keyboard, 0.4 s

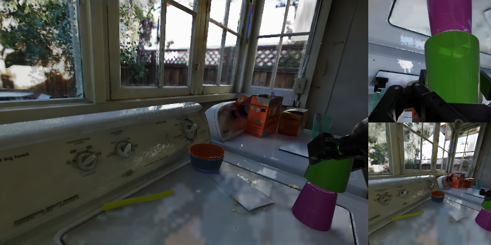R 326 162 347, 10 70 71, -98 -5 19, 67. Camera 306, 2 26 97, 100 -7 0

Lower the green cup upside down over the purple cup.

> a4 f32 s2 x40
